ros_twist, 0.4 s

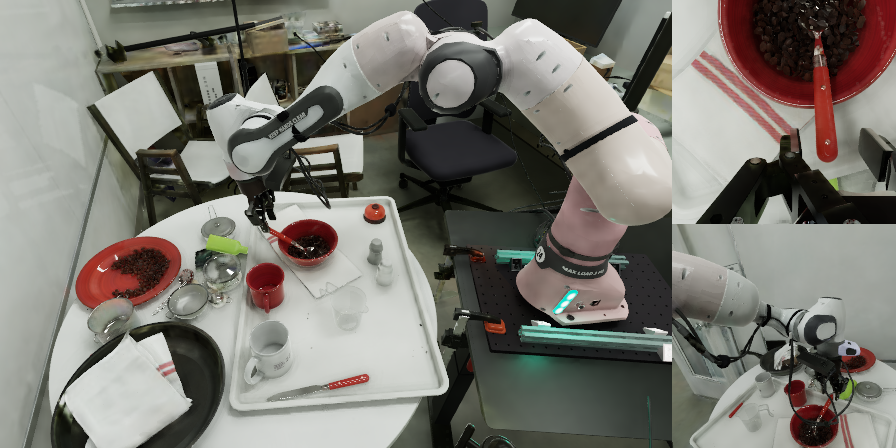R 680 -164 112, -18 2 -98, 14 99 0, 45. Camera 444 570 778, 6 -74 -67, -100 -8 0

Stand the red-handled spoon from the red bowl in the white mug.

twist: {linear: {x: -0.004, y: 0.001, z: -0.027}, angular: {x: 0.00, y: 0.00, z: 0.00}}
gripper: {position: 0.045}
